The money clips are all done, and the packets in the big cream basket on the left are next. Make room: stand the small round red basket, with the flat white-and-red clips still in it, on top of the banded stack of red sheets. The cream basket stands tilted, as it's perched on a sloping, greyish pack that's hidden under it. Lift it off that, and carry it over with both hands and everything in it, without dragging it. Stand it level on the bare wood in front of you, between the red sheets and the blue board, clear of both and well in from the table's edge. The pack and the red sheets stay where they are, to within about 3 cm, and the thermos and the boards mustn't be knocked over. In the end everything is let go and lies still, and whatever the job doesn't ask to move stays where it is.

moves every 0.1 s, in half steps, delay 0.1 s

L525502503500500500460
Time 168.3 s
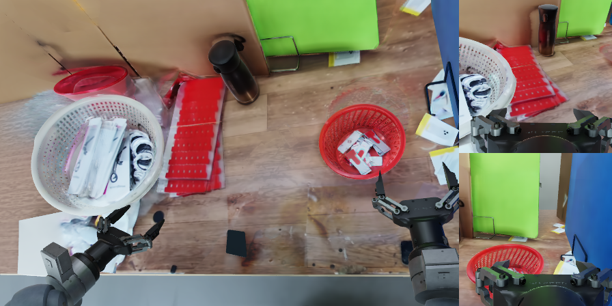C557 R518681322500528596600499500103e510658160 L378682314532558575591502460103e371647169

L547504505500500500460
L571500508500502498460e483486496
L576500510502502500470e468482498
L573502504500506500481
L573502504500512502491
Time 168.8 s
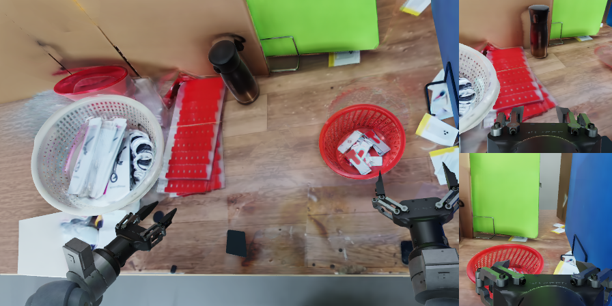C557 R518681322500528596600499500103e510658160 L392684315532559574591502459046e367646170

L573500508502518504500e446498524
L569500506502518502500e439494527
L567502504503524506500
L573502508505532507500
L547504507502522504500
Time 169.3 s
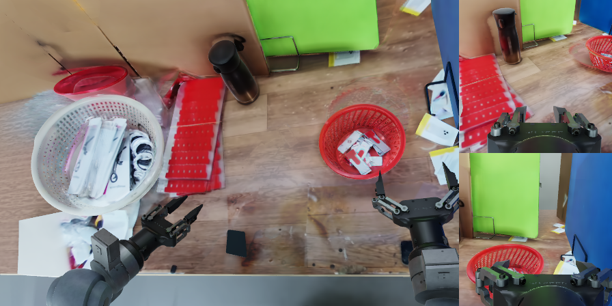C557 R518681322500528596600499500103e510658160 L410684317544559568581507442044e356646178

L545506505502522504500
L561506505503530508500e433502568
L571504508505536509500e426504589
L571506508505536509500
L571506508503534508500
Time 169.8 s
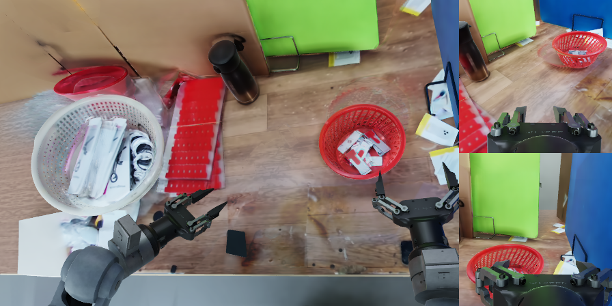C557 R518681322500528596600499500103e510658160 L425685318556560557563514423044e342648196

L569506508503534508500
L567506508505536509500e459506613
L567508508505536509500e467504616
L569506508505536509500
L570506510505536509500
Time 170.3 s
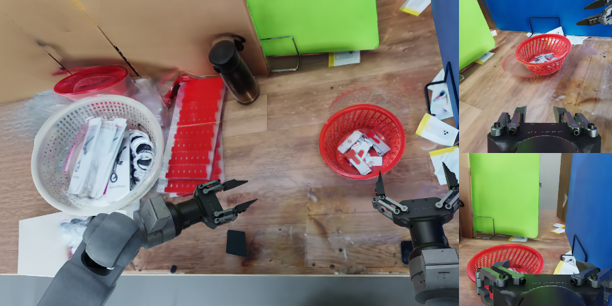C557 R518681322500528596600499500103e510658160 L443686320567563539534521408044e334651222

L568506510505534509500
L568506512505534509500
L570504510503536510500
L570504512505536507500
L568504514505534507500
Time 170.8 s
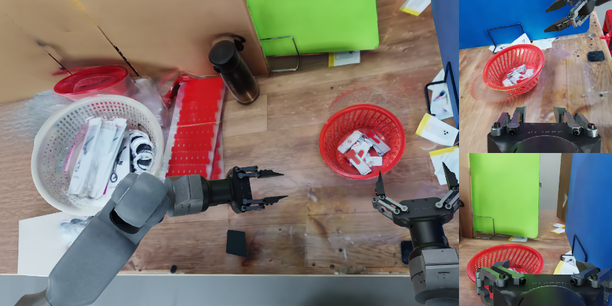C557 R518681322500528596600499500103e510658160 L461687321572567519501526403044e339654250

L568508512503534510500
L570504512505534509500
L564506513505532507500
L539504510503520506500
L529506511501516506500
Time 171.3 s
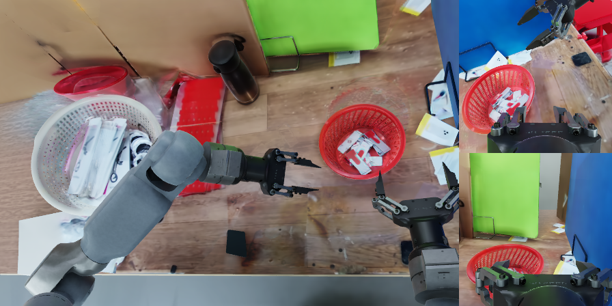C557 R518681322500528596600499500103e510658160 L477689323570572502473528408044e351655271

L533506504501518506500
L535504506502516504500
L527504505502512504500
L519502504500510502500
L514502502500508502500
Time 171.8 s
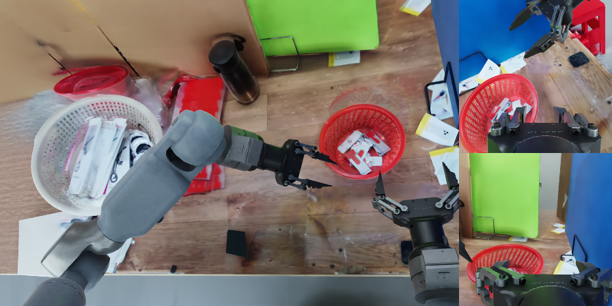C557 R518681322500528596600499500103e510658160 L484689323567574494460529413044e359654280

L513504505500506502500
L514502500500506502500
L512502503500506502500
L512502501502508502500e504484522
L510502503502506502500e503480524
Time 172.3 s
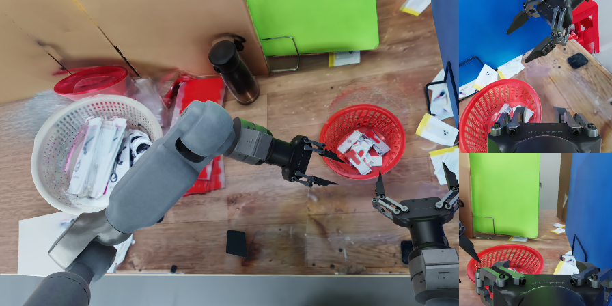C557 R518681322500528596600499500103e510658160 L487690323566575490455528415044e362653284

L504502504
L500502504
hold
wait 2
L506516503
L513530505500502500500
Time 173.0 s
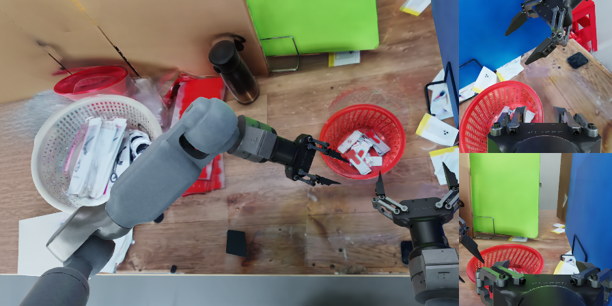C557 R518681322500528596600499500103e510658160 L488690325565575491454529416044e363652286

L519550504
L521562506
L512542501
L508530501
L513528505
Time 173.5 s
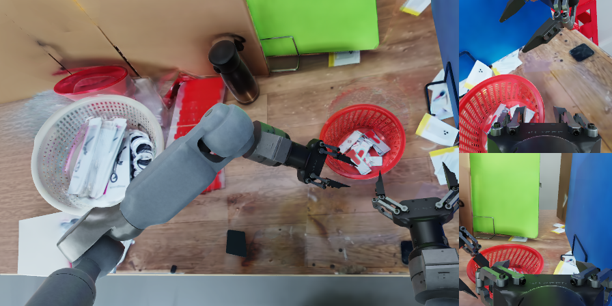C557 R518681322500528596600499500103e510658160 L492700326565575490453529416044e367654286

L510530501
L506522499
L502510500498500502460
L504504498498500502460
L502502498500500500467
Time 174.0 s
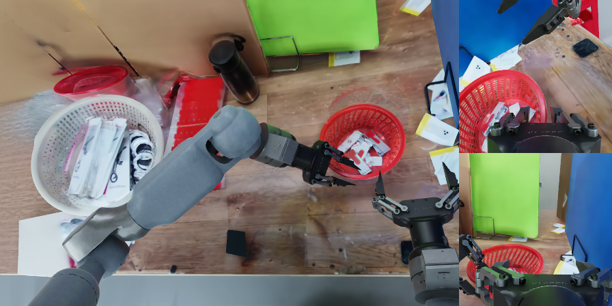C557 R518681322500528596600499500103e510658160 L494705326564576489453528416013e369655286

L500502500500500500487
L500502500500500500493
L500502500500500500493
L500502500500500500493
L498500500
L498498498
L500484498
L500470500
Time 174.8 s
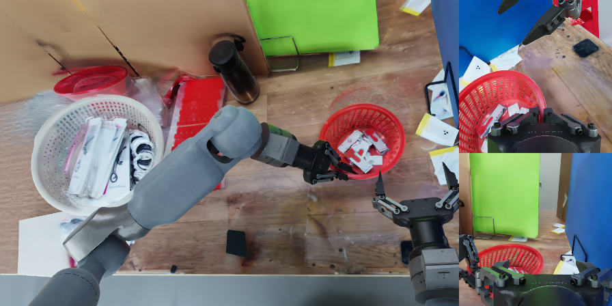C557 R518681322500528596600499500103e510658160 L494704326564576489453527416007e369655286

L502456504
L503448506
L502466504
L502482504
L500492502
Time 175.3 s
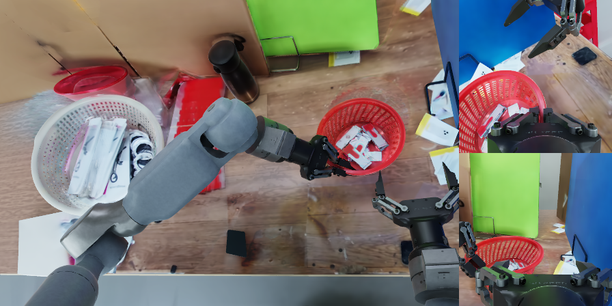C557 R518681322500528596600499500103e510658160 L494698326564576489453528416007e369653288

L500492502
L502492502
L502494502
L500496502
hold
hold
